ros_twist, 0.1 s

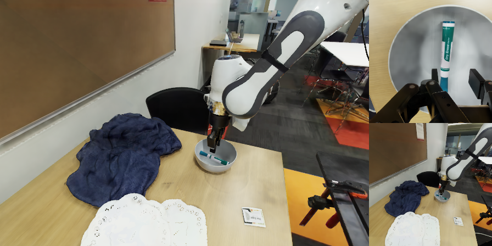R 565 -204 93, 0 1 -100, 20 98 1, 45. Camera 513 346 566, 26 -79 -56, -95 -32 1

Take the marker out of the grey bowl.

twist: {linear: {x: -0.004, y: -0.003, z: -0.079}, angular: {x: 0.00, y: 0.02, z: -0.05}}
gripper: {position: 0.045}
